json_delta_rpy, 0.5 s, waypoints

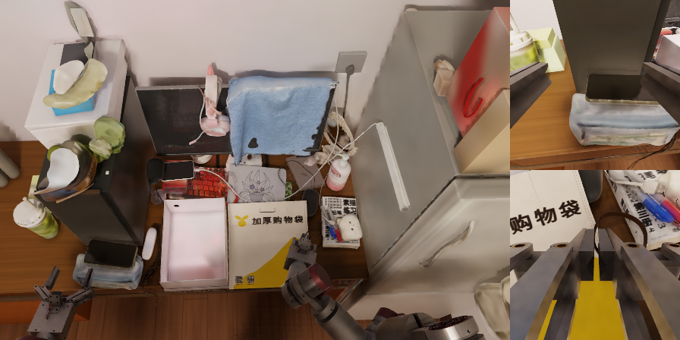R 430 -218 58, 67 -25 -70, -35 -94 0, 4. L 321 459 185, 93 -6 -35, -8 -100 -5, 83. Camera -24 -15 1322, 49 -3 -87, -4 -100 1

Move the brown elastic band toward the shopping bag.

{"right": {"position": {"x": 4.6, "y": 1.4, "z": -21.3}, "rotation": {"roll": -0.2, "pitch": 0.1, "yaw": -0.1}, "grip": 0.00}, "left": {"position": {"x": -0.1, "y": 0.0, "z": -0.3}, "rotation": {"roll": 0.0, "pitch": 0.0, "yaw": 0.1}}}
